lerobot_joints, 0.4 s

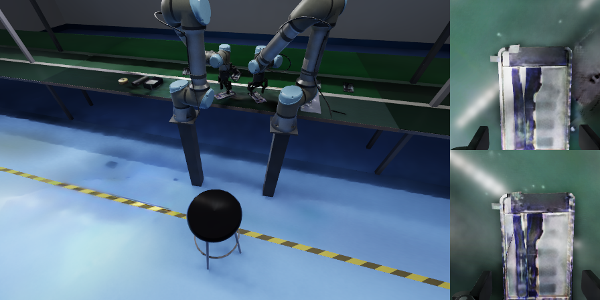R joints -40 -91 -139 -41 91 19, 325 -132 759, 0 0 -100, 51 -86 0, 88. L joints -103 -93 -138 -40 92 35, 329 110 759, 0 0 -100, -74 -67 0, 88. Camera -1021 -153 1481, 70 14 -70, 18 -98 -2
{"right_j1.pos": -40.0, "right_j2.pos": -90.7, "right_j3.pos": -139.4, "right_j4.pos": -41.1, "right_j5.pos": 91.3, "right_j6.pos": 19.3, "right_grip.pos": 100, "left_j1.pos": -103.3, "left_j2.pos": -92.7, "left_j3.pos": -137.7, "left_j4.pos": -40.3, "left_j5.pos": 91.6, "left_j6.pos": 34.7, "left_grip.pos": 100}

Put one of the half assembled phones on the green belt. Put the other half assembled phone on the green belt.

{"right_j1.pos": -40.1, "right_j2.pos": -93.8, "right_j3.pos": -140.6, "right_j4.pos": -36.8, "right_j5.pos": 91.3, "right_j6.pos": 19.2, "right_grip.pos": 100, "left_j1.pos": -103.5, "left_j2.pos": -95.9, "left_j3.pos": -138.9, "left_j4.pos": -36.0, "left_j5.pos": 91.6, "left_j6.pos": 34.5, "left_grip.pos": 100}
